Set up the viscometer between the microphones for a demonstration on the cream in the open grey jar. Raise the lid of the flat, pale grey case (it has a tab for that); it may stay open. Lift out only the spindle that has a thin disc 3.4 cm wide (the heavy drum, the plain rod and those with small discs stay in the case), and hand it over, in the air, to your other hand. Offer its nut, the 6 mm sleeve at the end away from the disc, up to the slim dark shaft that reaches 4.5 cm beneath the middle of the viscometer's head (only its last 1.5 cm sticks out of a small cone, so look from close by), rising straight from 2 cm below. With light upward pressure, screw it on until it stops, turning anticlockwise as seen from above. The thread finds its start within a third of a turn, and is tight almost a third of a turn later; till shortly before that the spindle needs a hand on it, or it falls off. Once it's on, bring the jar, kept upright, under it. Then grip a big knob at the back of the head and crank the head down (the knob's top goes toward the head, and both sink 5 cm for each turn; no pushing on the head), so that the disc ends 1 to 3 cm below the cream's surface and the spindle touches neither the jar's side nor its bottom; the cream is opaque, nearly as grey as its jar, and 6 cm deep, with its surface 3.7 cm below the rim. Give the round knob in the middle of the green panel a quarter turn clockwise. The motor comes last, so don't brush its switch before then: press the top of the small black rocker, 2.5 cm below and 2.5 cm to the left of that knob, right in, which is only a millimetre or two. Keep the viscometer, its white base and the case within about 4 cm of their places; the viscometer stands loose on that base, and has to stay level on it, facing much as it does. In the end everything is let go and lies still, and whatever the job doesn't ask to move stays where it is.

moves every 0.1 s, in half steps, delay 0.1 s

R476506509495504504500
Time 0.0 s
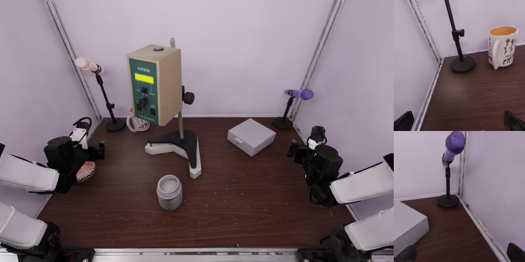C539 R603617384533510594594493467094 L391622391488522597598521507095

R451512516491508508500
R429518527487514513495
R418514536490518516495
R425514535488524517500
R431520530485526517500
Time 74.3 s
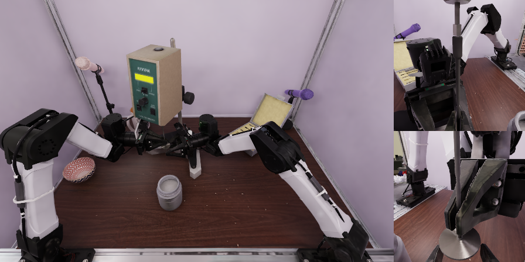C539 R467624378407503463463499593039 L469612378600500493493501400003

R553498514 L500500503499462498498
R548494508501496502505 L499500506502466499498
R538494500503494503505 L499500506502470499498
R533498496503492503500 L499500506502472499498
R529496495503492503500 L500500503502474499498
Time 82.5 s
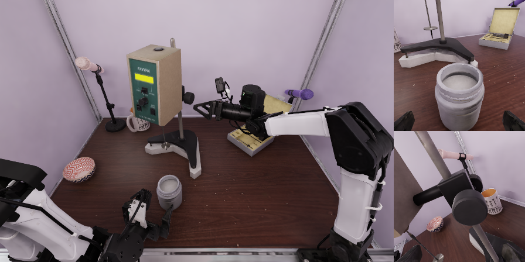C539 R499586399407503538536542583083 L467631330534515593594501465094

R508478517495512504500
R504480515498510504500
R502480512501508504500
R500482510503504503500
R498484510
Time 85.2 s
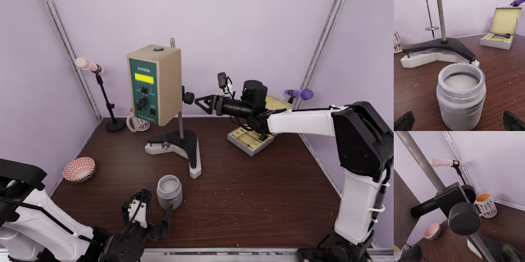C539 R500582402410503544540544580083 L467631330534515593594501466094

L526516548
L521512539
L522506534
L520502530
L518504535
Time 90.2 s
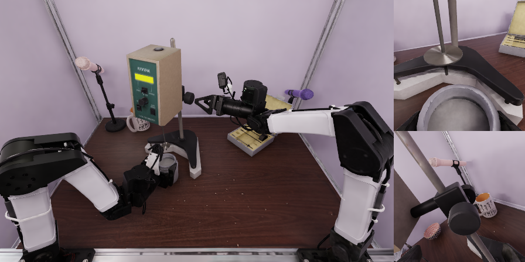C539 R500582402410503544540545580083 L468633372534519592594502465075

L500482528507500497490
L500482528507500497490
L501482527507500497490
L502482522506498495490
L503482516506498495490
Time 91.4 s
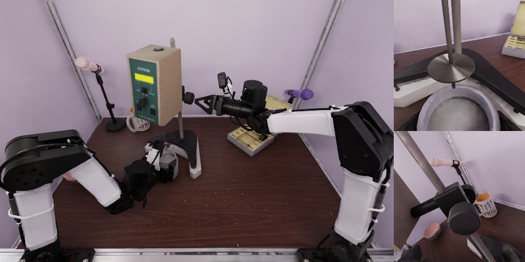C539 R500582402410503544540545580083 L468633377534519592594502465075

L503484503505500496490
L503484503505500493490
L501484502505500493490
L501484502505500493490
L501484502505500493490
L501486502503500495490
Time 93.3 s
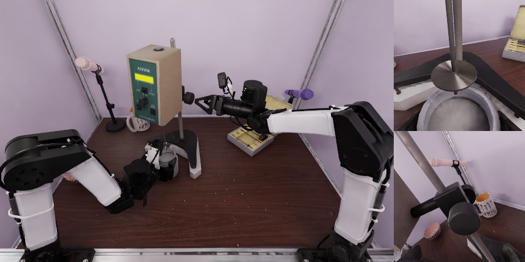C539 R500582402410503544540545580083 L468631378534517593594501465075

L502500506
L500508500
L500512500
L500516500
L499520498
L499524498
L499528498
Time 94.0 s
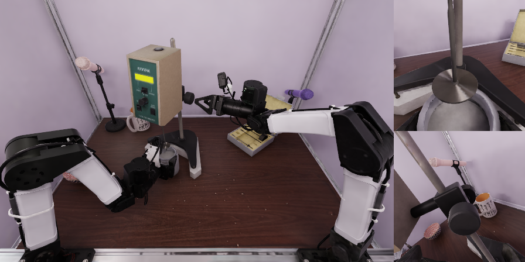C539 R500582402410503544540545580083 L468630379534515593594500466075

L499532496
L499532496
L499532496
L499532496
L498528494
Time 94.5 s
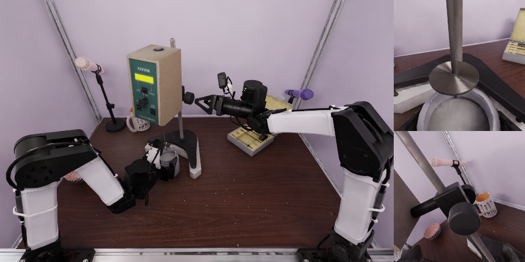C539 R500582402410503544540545580083 L468632379534515593594500466075

L498524494
L498520494
L498520494
L498522494
L498522494
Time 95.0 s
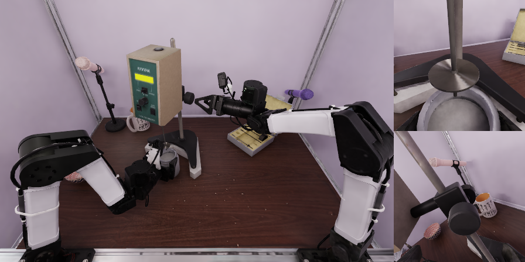C539 R500582402410503544540545580083 L468633379534514593594500466075

L498522494
L498518494
L498518494497500505490
L498520494497500505490
L496518495495500507490
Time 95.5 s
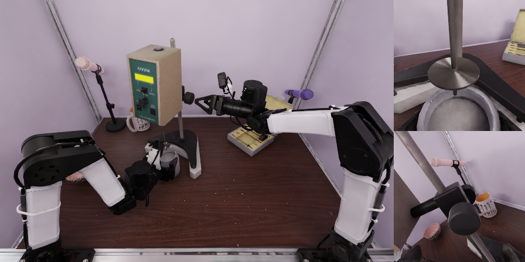C539 R500582402410503544540545580083 L469633379534514593594499466075

L495518497495500507490
L495518497495500507490
L496518495495500507490
L496518495495500507490
L495518497495500507490
L495518497495500507490
L495518497495500507490
L496518495495500507490
L496518495495500507490
L500500500500500500490
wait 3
R492504506 L502500499500500500520
R483506514500498500500 L502500499500500500520
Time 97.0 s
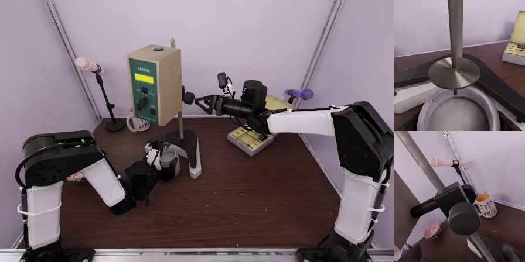C539 R500582402410503544540545580083 L468633379534513593594499466076

R469506522500496500500 L495492481500500500516
R460510530 L489474468
R459508528500496500500 L483458444503500495500
R457506520 L478434435507498489500
R462504507 L483426447510496487500
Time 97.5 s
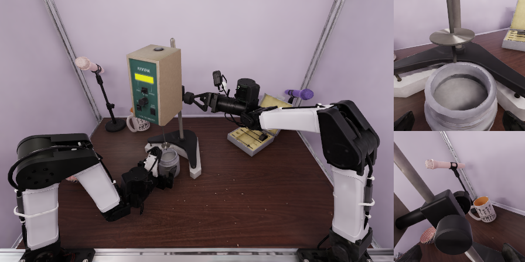C539 R496583409410502544540544580083 L466636372535519592593504464093

R460498502499496498496 L479422455502496480495
R457496501 L472424459492494481495
R463498502 L474434467491496482500
R473506499 L479428481478498476492
R483512495 L482444494467500478495
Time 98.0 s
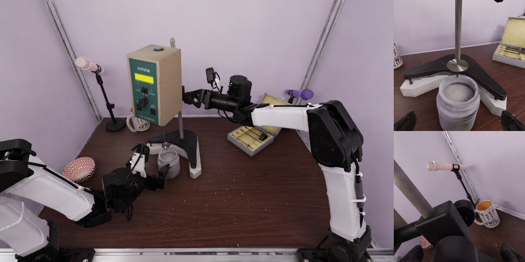C539 R490581411409501542538544581081 L462621362537515592593494464088

R489510493 L486444496455504477492
R489506493 L494424499454506468492
R489504493 L499428493451510468492
R489504493 L500440484448512470492
R489502493 L500440477446514472492
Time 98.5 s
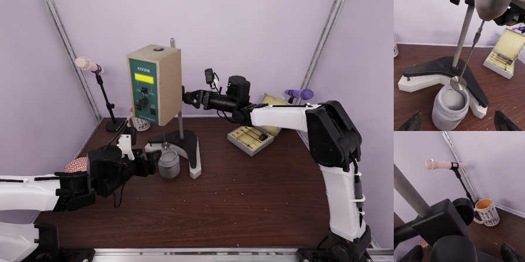C539 R489582411409502542539544581081 L459607361541527587590472466074

R492504493 L498434476452512472492
R497502497 L498434476460510473492
L498440476467510478492
L498446478474508480492
L499446483481506482492
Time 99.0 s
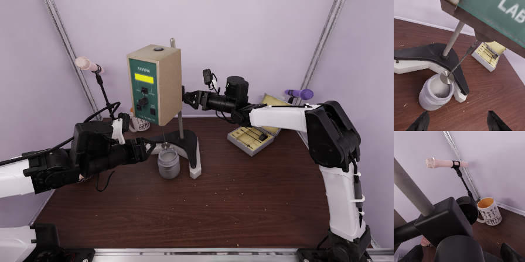C539 R488583410409503542538544581081 L458598358549543576584453472059

L499442486486504483492
L500440490491504482492
L498438494493502482494
L499438496496502483500
L499436496498502481500
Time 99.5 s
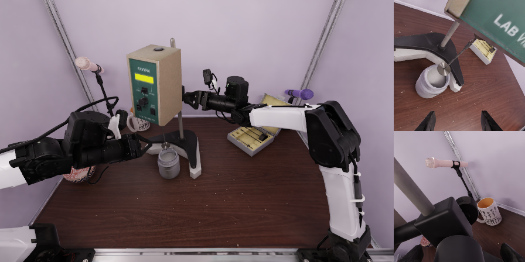C539 R488583410409503542538544581081 L457595356552550569582448476047

L500434497501502482500
L500438500502502483500
L501442502505500483500
L501446502506500485500
L503448503506500485500
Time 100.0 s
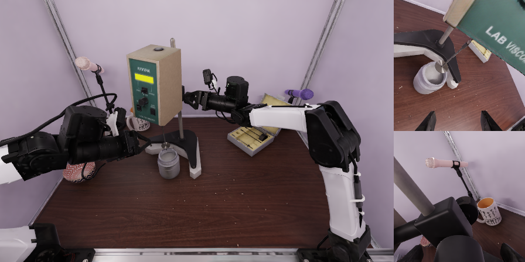C539 R488583410409503542538544581081 L457593355554552567581445478047

L503448503509500485500
L503446503509500485500
L501450504509500485500
L501464504507500489500
L502482506503500495500
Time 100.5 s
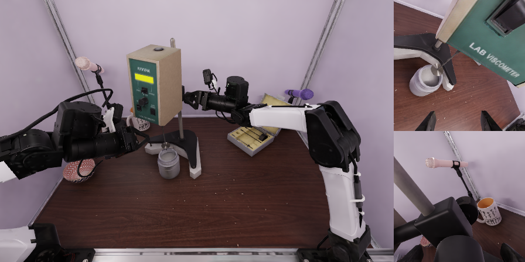C539 R488583410409503542538544581081 L457588355556548568578442477047

L505494503
L505496503
L505498503
L503502503
L503502503
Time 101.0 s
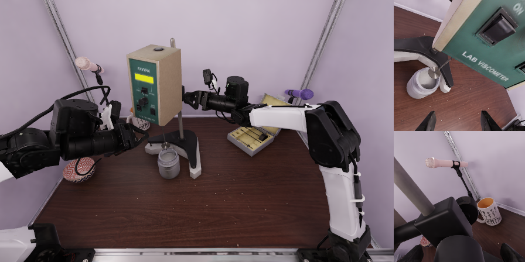C539 R488583410409503542538544581081 L457586355557546568577440476047

L501504502
L501504502
hold
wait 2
R497502497500500500495
R498504494500500500495
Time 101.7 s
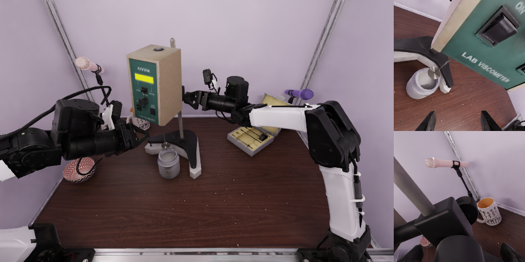C539 R488583410409503542538544581080 L457587355557546568577441476047

R498504494500500500492
R499504496500500500492
R499502496500500500492
R499502496500500500492
R498502494500500500492
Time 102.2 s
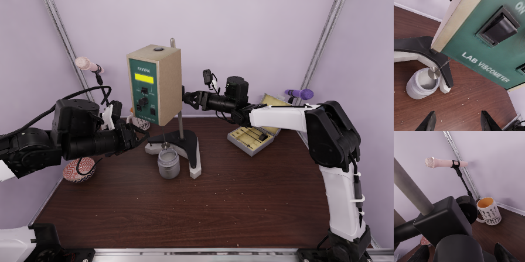C539 R488583410409503542539544581067 L457587355557546568577441476047

R499502496500500500492
R499500496500500500492
R497496497501500502492
R497494497501500502492
R499494498500500500492
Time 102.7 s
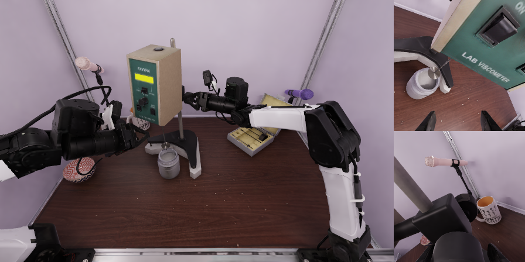C539 R488584410409503541538544581053 L457587355557546568577441476047

R500496500500500500492
R501498502500502500492
R503498503500502500492
R503498503500502500495
R503500503499502498495
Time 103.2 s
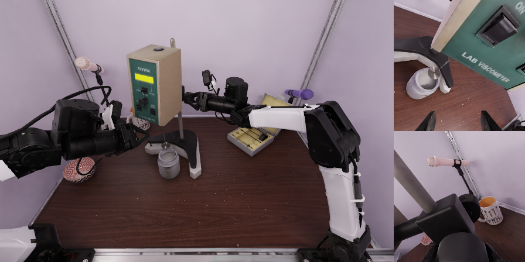C539 R487583409409503541538544581046 L457587355557546568577441476047

R503500503515502493506
R504500502528502487500
R503502503543502480500
R503504503551502477500
R503504503555502476500
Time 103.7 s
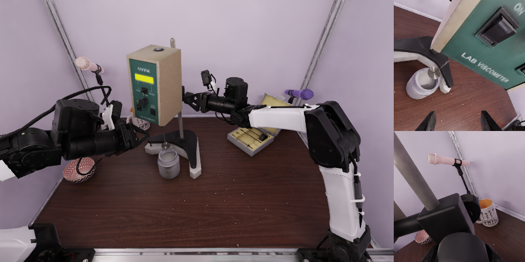C539 R487584409409503541540533585046 L457587355557546568577441476047

R503504503557502475500
R503504503560500475500
R504504502560500475500
R504504502560500475500
R501504502561500474500
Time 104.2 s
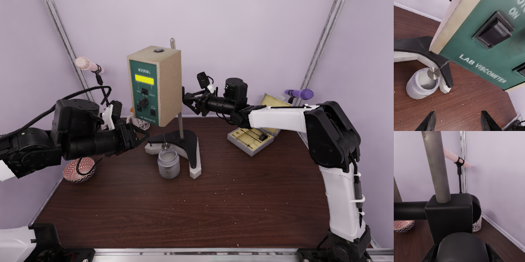C539 R487585409409504542542500591046 L457587355557546568577441476047

R501504502561498474500
R501504502561498474500
R501504502560498475500
R499504498560498475500
R500504500560496475500
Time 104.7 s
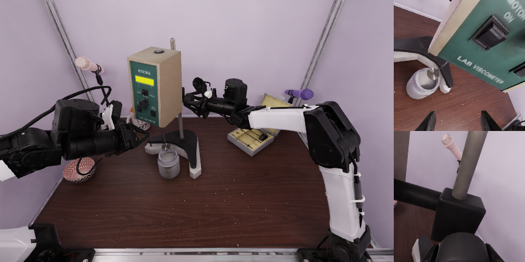C539 R487585409410504543539465585046 L457587355557546568577441476047

R500504500560496475500
R500502500560496475500
R499502498560496475500
R499502498561496474500
R499502498562496475500
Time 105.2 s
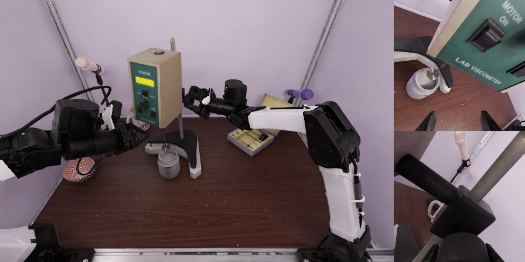C539 R487586409410504543530435570046 L457587355557546568577441476047

R499502498561496477500
R499502498561494477500
R499502498561494477500
R499502498561494477500
R499502498561494477500
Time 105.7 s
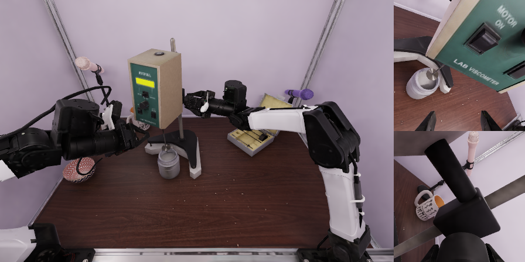C539 R487587409410504544518413546047 L457587355557546568577441476047

R499502498561494477500
R499502498562494475500
R499502498562494475500
R499502498562494475500
R499502498561492477500
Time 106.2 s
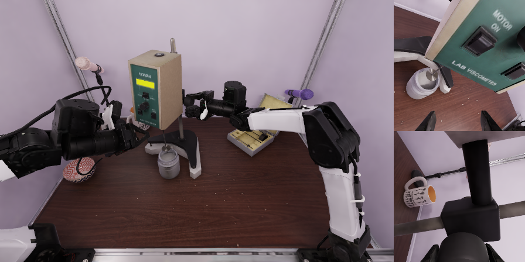C539 R487588409410505544503401516047 L457587355557546568577441476047

R499502498561492477500
R499502498561492477500
R499500498561492477500
R499502498562492478500
R499500498547492485525
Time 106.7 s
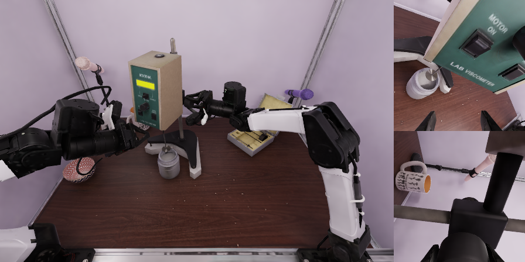C539 R487589410410505544487402485047 L457587355557546568577441476047

R499498498534492491525
R499498498519494498518
R499504498509492498500
R497506497504492499500
R497508497503492500500
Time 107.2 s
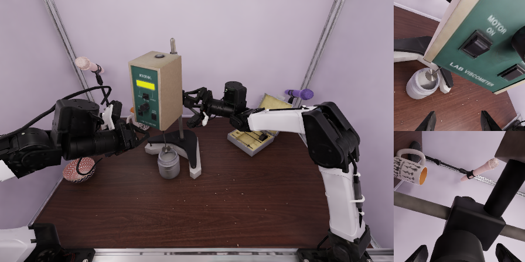C539 R487588410410503544481407468071 L457587355557546568577441476047

R497508497458494521500
R496508498412496541500
R497512500372496558500
R497514500350498565500
R497514500339498571500
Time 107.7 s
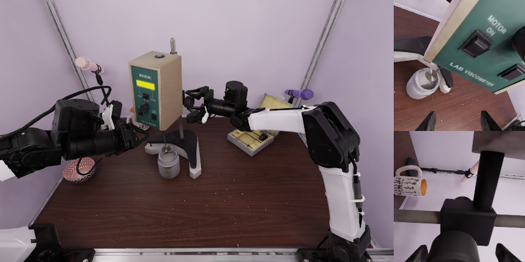C539 R487587409409502542498400499071 L457587355557546568577441476047

R497514503335498572500
R497514503330498573500
R497516503329498574500
R498516501326498574500
R498514501324498575500
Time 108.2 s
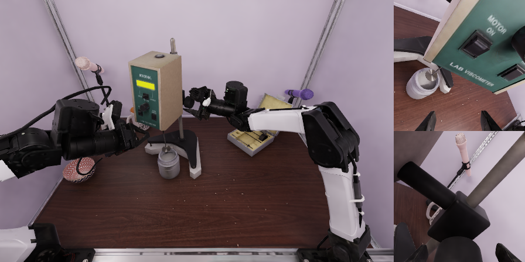C539 R487587409409502542534443575071 L457587355557546568577441476047

R498514501323498577500
R498514501323498577500
R498514501321498578500
R498514501321498578500
R498514501318498578500
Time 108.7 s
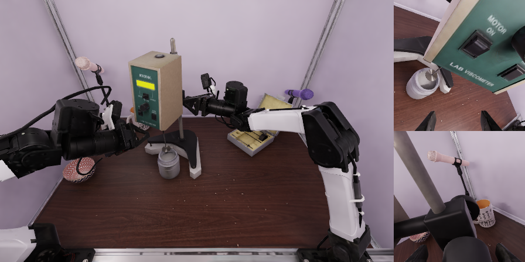C539 R487586409409502542539540583071 L457587355557546568577441476047

R498514501318498578500
R498514501318498578500
R498514501317498579500
R498514501360500559500
R500514503403500540500
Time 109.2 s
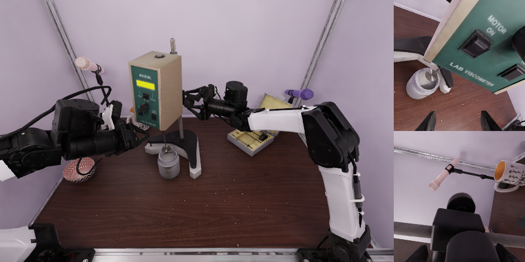C539 R487586409409502541507599511071 L457587355557546568577441476047

R500514503444500523500
R498514501468500511500
R498514501481500505500
R498514501487500503500
R498514501491500502500
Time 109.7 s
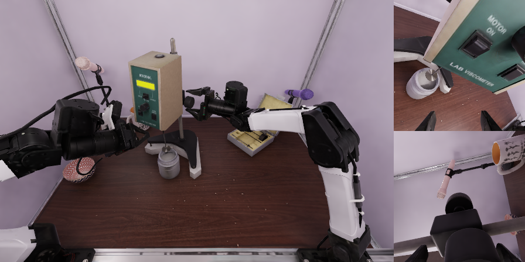C539 R487586409409502541494598482071 L457587355557546568577441476047

R498514501494500499500
R498514501
R498508501
R498504501
hold
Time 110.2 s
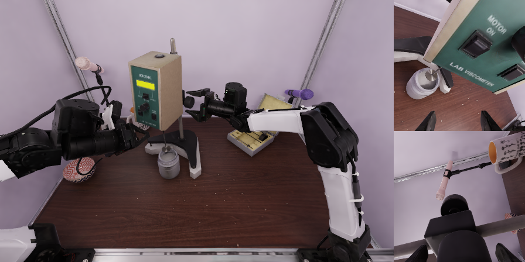C539 R487588410409503541493597478071 L457587355557546568577441476047

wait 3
R500500500500500500495
R500498500500500500495
R500498500500500500492
R500500500500500500492
R500498500500500500492
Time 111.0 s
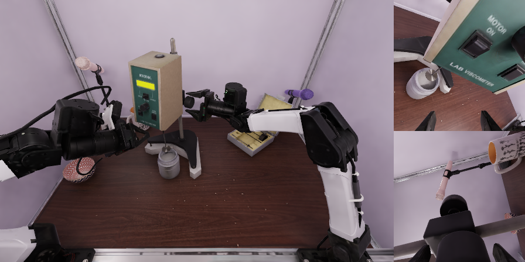C539 R487588410409503541493597478063 L457587355557546568577441476047

R500498500500500500492
R500498500500500500492
R500498500500500500492
R500500500500500500492
R500500500500500500492
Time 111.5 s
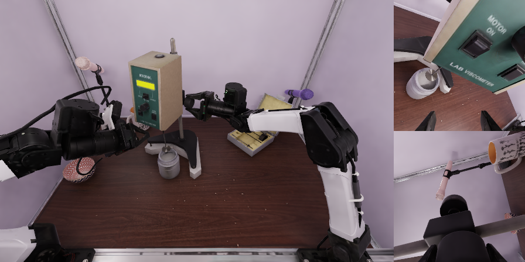C539 R487588410409503541493597478049 L457587355557546568577441476047

R500498500500500500492
R500498500500500500492
R500498500500500500495
R500498500500500500495
R501500502515500493506
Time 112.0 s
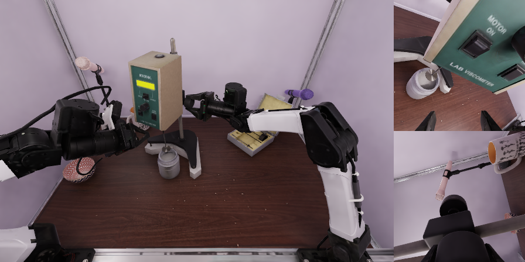C539 R487588410409503541493597478046 L457587355557546568577441476047

R501500502530500486500
R501502502545500479500
R501502502554500477500
R501502502560500475500
R501502502561500474500
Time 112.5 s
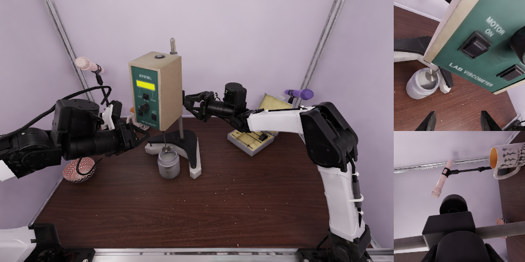C539 R487588410409504541501600494046 L457587355557546568577441476047

R501502502564500474500
R501502502564500474500
R501502502564500474500
R501502502567500474500
R501500502567500474500
